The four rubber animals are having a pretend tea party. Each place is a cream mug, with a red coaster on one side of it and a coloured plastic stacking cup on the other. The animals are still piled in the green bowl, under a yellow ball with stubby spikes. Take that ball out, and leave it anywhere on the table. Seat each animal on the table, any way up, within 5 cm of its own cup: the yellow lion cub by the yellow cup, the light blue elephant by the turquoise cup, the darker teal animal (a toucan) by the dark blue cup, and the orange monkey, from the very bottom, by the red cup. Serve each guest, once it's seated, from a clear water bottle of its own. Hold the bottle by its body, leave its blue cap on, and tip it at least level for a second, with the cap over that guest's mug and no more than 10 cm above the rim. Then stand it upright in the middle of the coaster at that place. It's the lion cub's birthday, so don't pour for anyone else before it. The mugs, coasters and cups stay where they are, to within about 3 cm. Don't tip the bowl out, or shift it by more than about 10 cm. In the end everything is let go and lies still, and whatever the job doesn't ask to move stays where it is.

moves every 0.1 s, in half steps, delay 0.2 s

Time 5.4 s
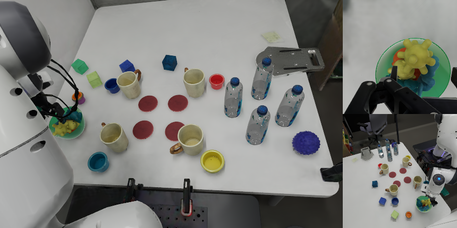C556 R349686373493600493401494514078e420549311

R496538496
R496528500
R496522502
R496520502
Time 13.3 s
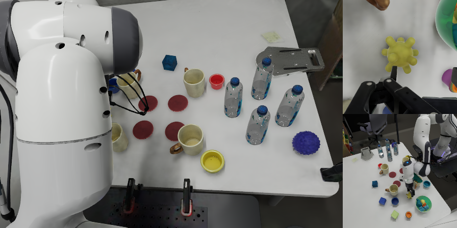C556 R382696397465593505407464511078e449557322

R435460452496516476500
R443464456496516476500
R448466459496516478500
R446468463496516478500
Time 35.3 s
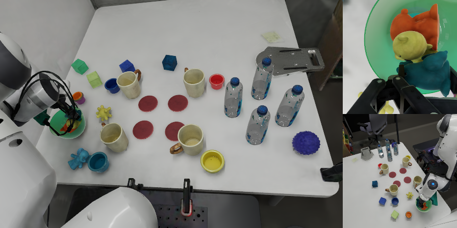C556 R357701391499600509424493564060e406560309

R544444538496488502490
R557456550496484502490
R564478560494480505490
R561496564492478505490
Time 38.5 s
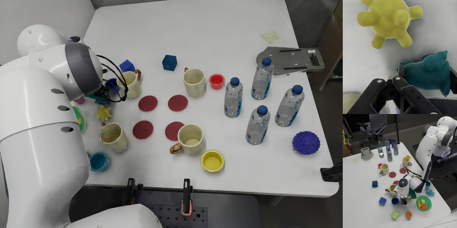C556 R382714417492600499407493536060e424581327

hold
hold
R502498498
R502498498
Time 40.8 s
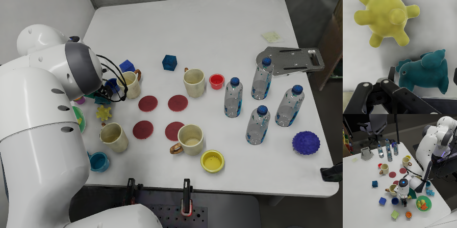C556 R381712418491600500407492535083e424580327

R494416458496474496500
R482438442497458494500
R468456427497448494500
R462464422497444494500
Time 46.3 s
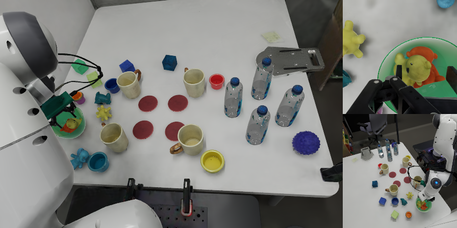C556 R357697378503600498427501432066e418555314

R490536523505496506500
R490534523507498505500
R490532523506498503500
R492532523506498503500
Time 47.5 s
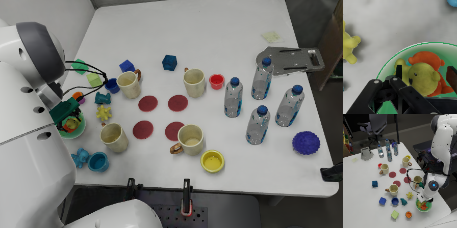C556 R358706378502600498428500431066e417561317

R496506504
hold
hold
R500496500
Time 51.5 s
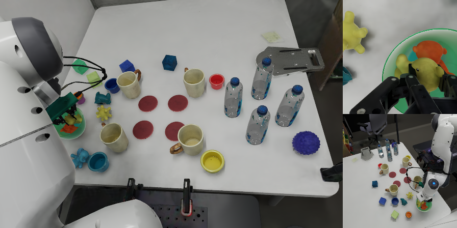C556 R358698382500600501428501431033e419557315

R566436479497512494490
R582452475497516494490
R592460476499520494490
R596462478501522494490
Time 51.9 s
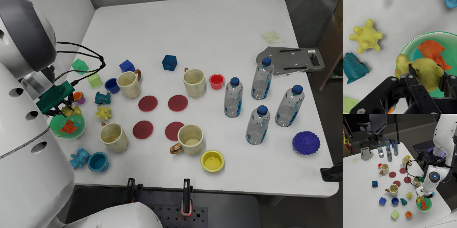C556 R364685382501600502426502433033e424547310

R596462480503524494490
R592464480504526496490
R591464483506526497490
R587466485506526497490
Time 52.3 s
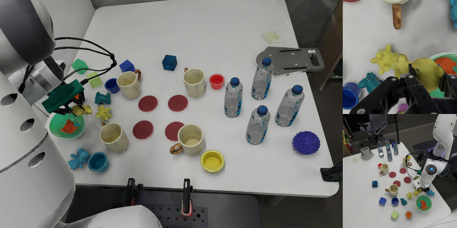C556 R377682379505600500421504439033e428541306

R587470485508526499490
R587472485508526499490
R585472485508526499490
R587474485506526499490
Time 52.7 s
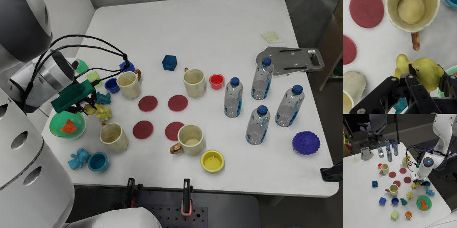C556 R392678376508600501414507449033e433535301

R585474487506526499490
R585474489506526499490
R586476491508528499490
R586476491508528499490
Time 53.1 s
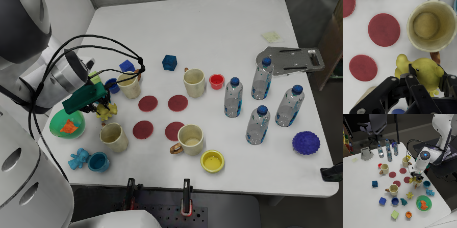C556 R408676373510599501408510461033e437530295

R584478491508528499490
R584478491506526501490
R586480491506526501490
R586480493506528501490
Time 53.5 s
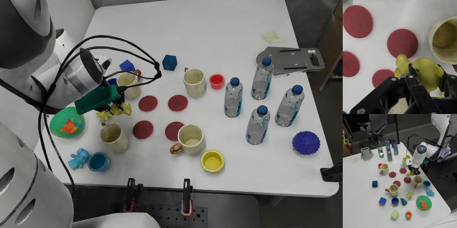C556 R423674370512599500404512474033e441526291

R586482495508528499490
R586482495508528499490
R584482495508528499490
R586484495506528499490
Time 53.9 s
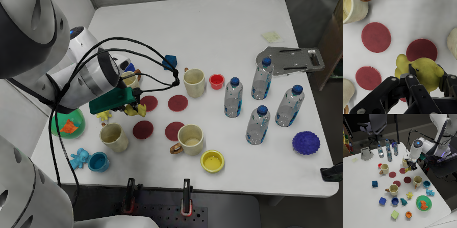C556 R437673367513599499402512487033e445524287

R588484497506528499490
R588486499506526499490
R588488499506528499490
R588490497506530499490
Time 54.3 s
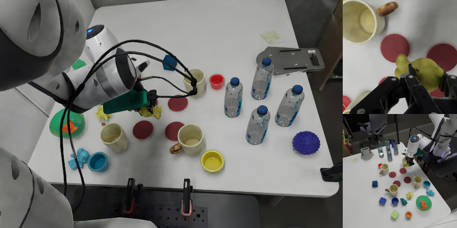C556 R452672363513599498401513501033e448523285

R586492497506530499490
R586494497506532499490
R588498497508532497490
R588500497508534497490
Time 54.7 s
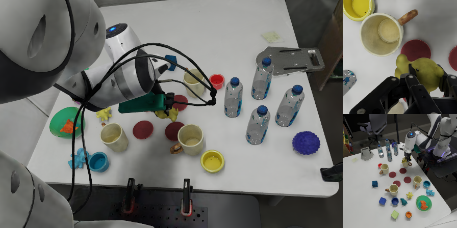C556 R466672360513599496402514515033e452522283

R588506497506534497490
R590510495506536495490
R590516497506536495490
R590526497506538495490
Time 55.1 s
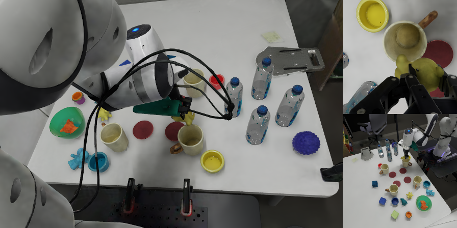C556 R479673356513599494406514532033e455522283

R590534495506540495490
R588544495503542494490
R586552493503544494490
R582560494503546494490
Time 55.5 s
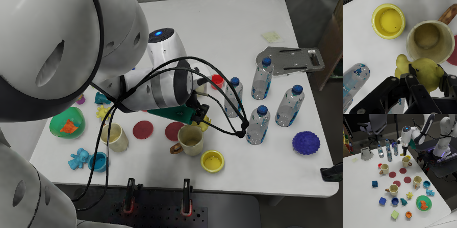C556 R492675351513599493415515550033e458523284

R582564496505548493490
R582570498505548491490
R582572500503548492490
R582576500503548492490
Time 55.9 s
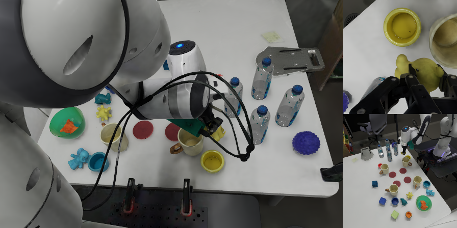C556 R502683345513599491429516569033e462526289

R583576502503546492490
R565560509503532492490
R558558512501528492490
R552556517501524494490
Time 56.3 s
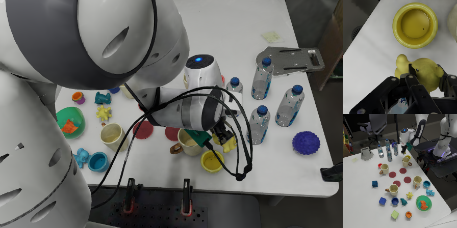C556 R511691340512599488448516584033e465531297

R542546522501518494490
R535546525504510496490
R527546527504506496490
R519548528
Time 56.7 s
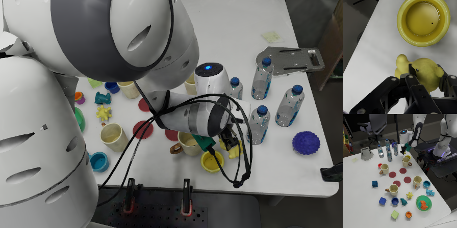C556 R516697337513598487458518589033e468536302

R515546531
R513544533
R513540533
R515538531
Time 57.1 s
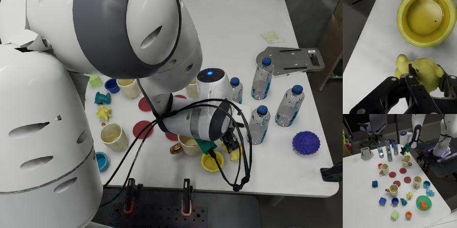C556 R517702337513598487459518590033e469539305

R515536531
R513536531
R513532531
R513526531
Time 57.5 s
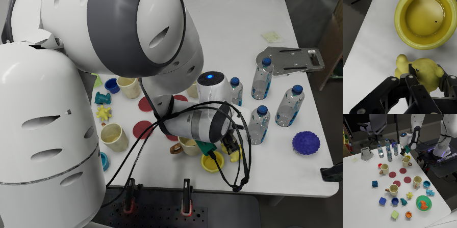C556 R517705337514598486459518590033e470542308

R511522529
R511518529
R511516529
R511516529
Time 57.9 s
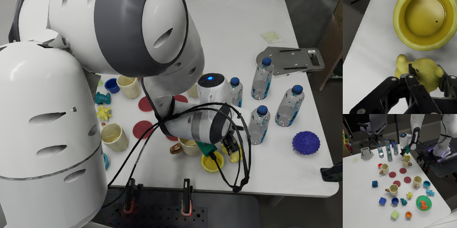C556 R518706337514598486459518590033e471543309

R511516525
R508512515
R505508508
R502502502
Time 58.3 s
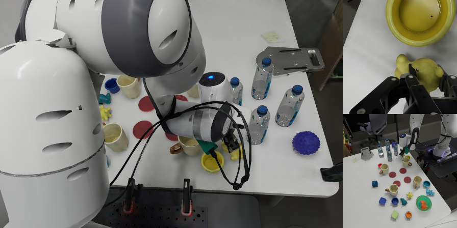C556 R518707340514598488460517590033e471545310

R500498500
R498496498
R498496498
R498496498
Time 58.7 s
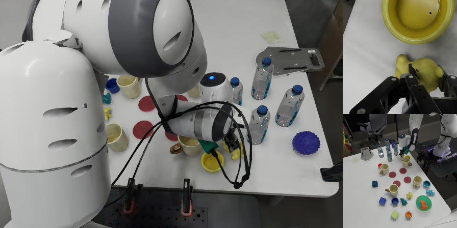C556 R519709341514598488460517590033e472546311

R498496498
R498496498
R498496498
R498496498
R498496498
R498496498
R498496498
R498496498
R498496498
R498496498
R498496498
R498496498
R498498498
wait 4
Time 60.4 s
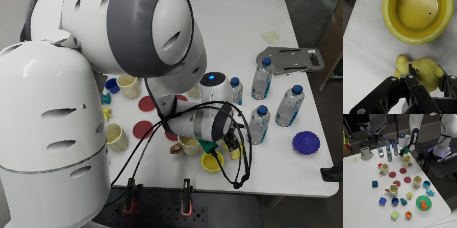C556 R519708341514598488460517590033e472546310

hold
R500500500498500500540
R500500500498500500540
R500500500498500500540
R500500500498500500538
R500500500498500500530
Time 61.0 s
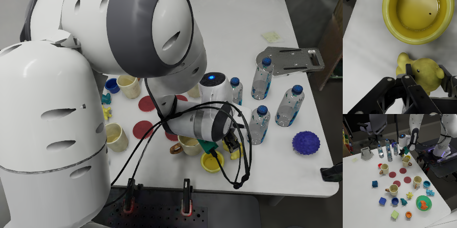C556 R519708341514598488460517590045e472546310

R500500500498500500521
R496456502498500500512
R492412505
R489394507500498500500
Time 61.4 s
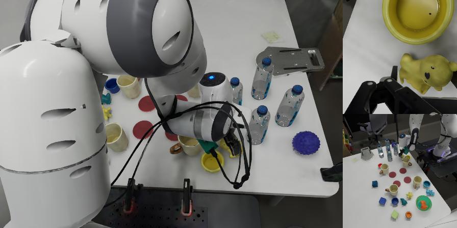C556 R519708341514598488460517590079e471545310

R482392504
R458410502498490502500
R438430502496484504500
R426444508494480505500
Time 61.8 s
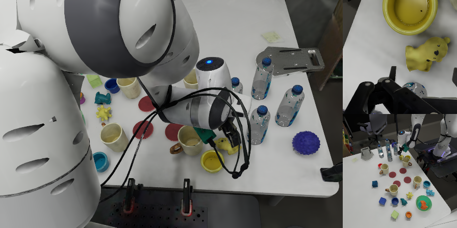C556 R517696344514598488460516590080e467537303

R421454512494478505500
R419460516494478505500
R417464519495478507500
R418468521495476507500
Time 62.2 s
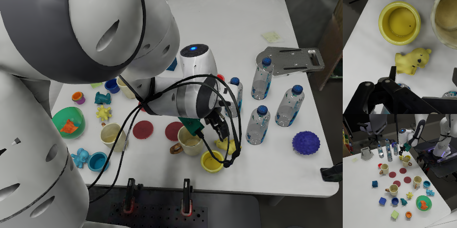C556 R506688347512598487452517586080e462531297

R418470521495474507500
R420472522494474505500
R420474520496474504500
R418476523496472504500
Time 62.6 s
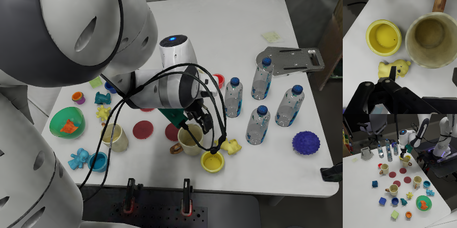C556 R492683351509599486442517580080e458528293

R418480523497470506500
R418482523497470506500
R418486523497470506500
R418488525497470506500
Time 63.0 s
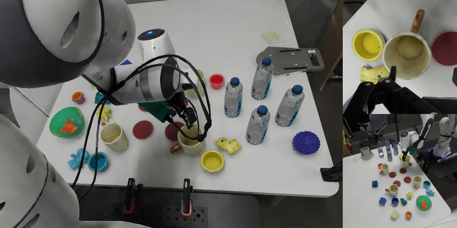C556 R478680355508599486432516571080e454526291

R414490527499470506500
R415492529499468506500
R415492531499468506500
R413494531497468506500
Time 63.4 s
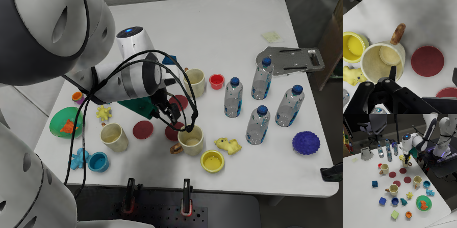C556 R464678358508599486421514560080e451525290

R413496531497468506500
R413500531497468506500
R413504531499468506500
R413508533499466506500
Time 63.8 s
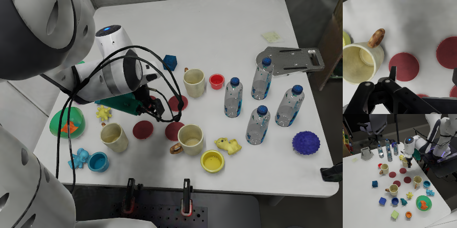C556 R450677361507599487412512546080e448525290

R413512533496466504500
R411518533496466504500
R409520535496466504500
R409524535497466506500
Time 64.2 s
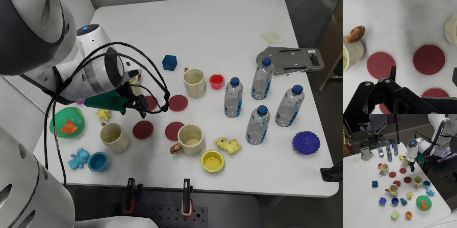C556 R438676363506599488406510533080e445525290

R409524537495464507500
R409524537495464507500
R409526537496464504500
R407526538496464504500
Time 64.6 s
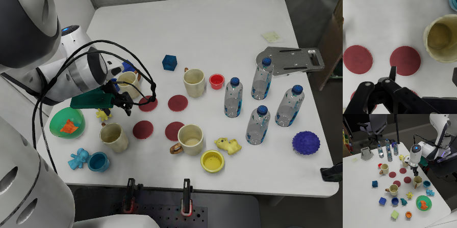C556 R421676366506599489401507514080e441527293

R407528538496462504500
R408528540496462504500
R410530541497462506500
R410530541497460506500
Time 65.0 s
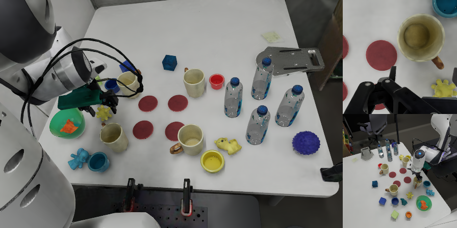C556 R407677369504599489400504496080e438530297

R414532541496460504500
R414534541496460504500
R410534541499460506500
R408536542499458508500
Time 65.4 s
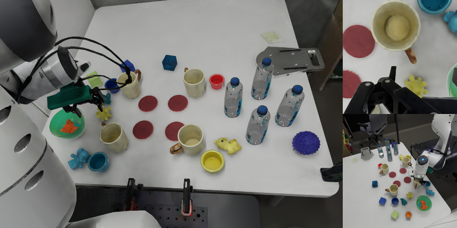C556 R393677372503599488403500477080e434534301

R408538540499456508500
R408542540499454508500
R408544542499452510500
R408548542499450512500
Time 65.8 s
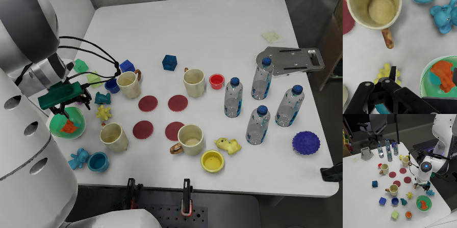C556 R378679375501599489410496457080e431539306

R412550541501450512500
R437546537501462510500
R445546534501466508500
R453542533501470508500
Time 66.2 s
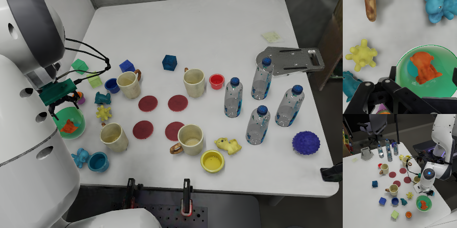C556 R365682377497599489423491437080e428545311

R455538531501472506500
R459536528501474506500
R468534525500480504500
R476536523502486502500
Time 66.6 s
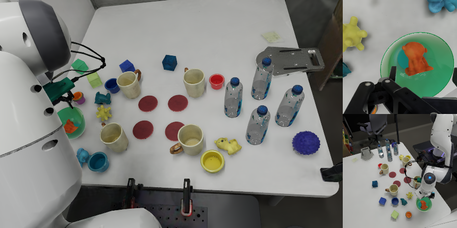C556 R358684379494599488433488426080e426550314

R482538522502488502500
R484538520502490502500
R484540518502490502500
R484540520502490502500
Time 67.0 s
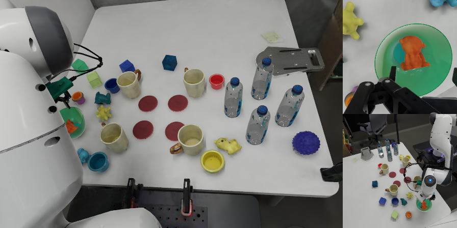C556 R354686380493599488439487422080e425553316

R484540520502490502500
R488534519502492502500
R492530519
R494528519
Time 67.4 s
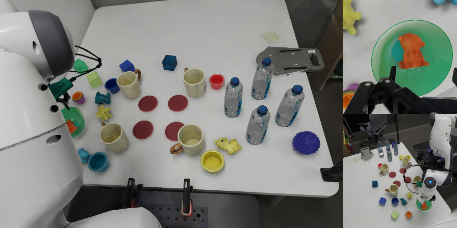C556 R353688380493599488442486420080e425555317

R496526519
R496526517
R497524514
R497518510
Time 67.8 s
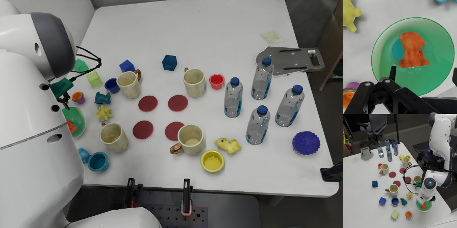C556 R352689381493599488443486419080e424557318

R497510506
R498502504
R498496502
R500494500
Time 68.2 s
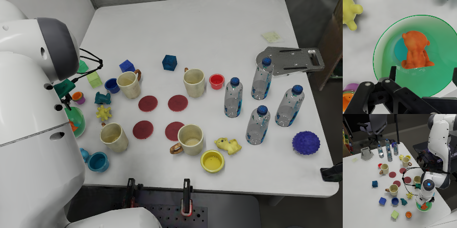C556 R352692382493599488444486418080e424559319

R500496500
R500496498
R502496498
R502496498
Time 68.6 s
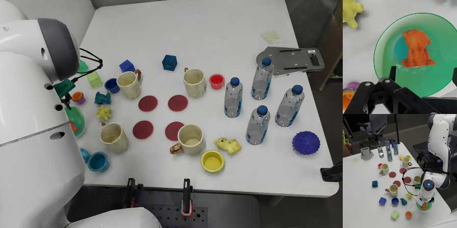C556 R351692383493599488444487418080e424560319

R504496498
R504496498
R504498496
R504498496
R504498496
R504498496
R504498496
R504498498
R504498498
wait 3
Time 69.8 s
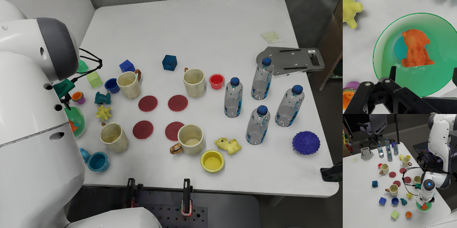C556 R351692382493599489444487418080e424559319

hold
hold
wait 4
R500518496500502500481
R499534492500500500481
